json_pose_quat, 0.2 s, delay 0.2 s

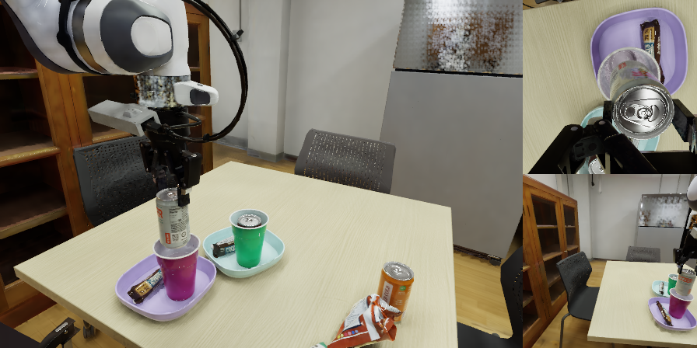R 412 14 229, 1 0 -100, 26 97 0, 57. Camera -14 -329 481, 87 34 -36, 38 -93 2
{"arm": {"position": [0.412, 0.014, 0.229], "rotation": [0.003, 0.130, 0.992, 0.002], "gripper": 0.057}}

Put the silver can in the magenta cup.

{"arm": {"position": [0.412, 0.013, 0.150], "rotation": [0.000, 0.129, 0.992, -0.002], "gripper": 0.017}}
